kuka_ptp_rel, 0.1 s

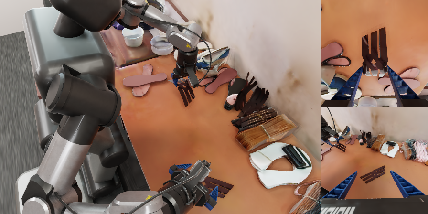R joints 35 -28 -54 -124 84 -72 38, 239 -419 235, 75 29 -59, 36 -93 0, 101. L joints -84 27 -81 -56 -92 -73 -47, 448 78 95, -1 0 -100, -100 2 1, 66. Camera 10 -591 958, 25 54 -80, 91 -42 0

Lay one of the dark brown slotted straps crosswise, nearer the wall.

L: PTP_REL {A1 1.85, A2 -3.01, A3 -0.04, A4 5.10, A5 -0.97, A6 1.77, A7 2.49}
L: GRIP(50.4)
